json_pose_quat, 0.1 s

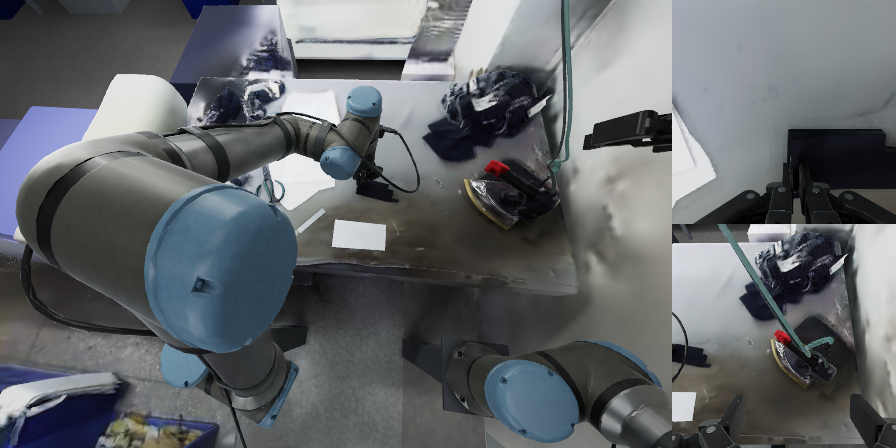R 373 -370 415, 46 0 -89, 0 -100 0, 88. L 510 14 39, -1 0 -100, -20 -98 0, 9. Camera 85 -6 752, 36 11 -93, 11 -99 -7
{"right": {"position": [0.373, -0.370, 0.415], "rotation": [0.002, 0.971, 0.000, 0.237], "gripper": 0.088}, "left": {"position": [0.510, 0.014, 0.039], "rotation": [0.002, 0.995, -0.098, -0.003], "gripper": 0.009}}

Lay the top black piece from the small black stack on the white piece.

{"left": {"position": [0.494, 0.002, 0.096], "rotation": [0.002, 0.995, -0.098, -0.001], "gripper": 0.000}}
